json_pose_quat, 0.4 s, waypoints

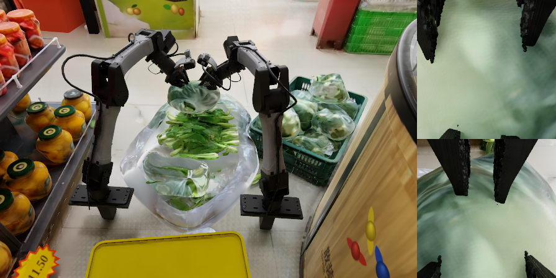R 396 -21 363, 0 81 -58, 100 -1 0, 46. L 392 29 355, -1 -67 -75, -100 -1 3, 20. Camera -532 -103 917, 74 4 -67, 6 -100 1
{"right": {"position": [0.396, -0.021, 0.363], "rotation": [0.325, -0.631, -0.626, -0.324], "gripper": 0.046}, "left": {"position": [0.392, 0.029, 0.355], "rotation": [0.260, 0.666, -0.655, 0.244], "gripper": 0.020}}

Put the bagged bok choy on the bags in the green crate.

{"right": {"position": [0.393, -0.023, 0.360], "rotation": [0.323, -0.634, -0.627, -0.318], "gripper": 0.029}, "left": {"position": [0.393, 0.029, 0.357], "rotation": [0.257, 0.666, -0.655, 0.248], "gripper": 0.006}}
